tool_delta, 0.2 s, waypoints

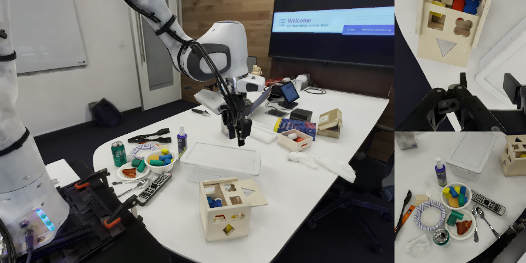R 124 335 615, 13 99 4, -39 1 92, 50. Camera 635, 0 44 90, 100 1 0

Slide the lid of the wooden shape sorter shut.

R472471528500499507499
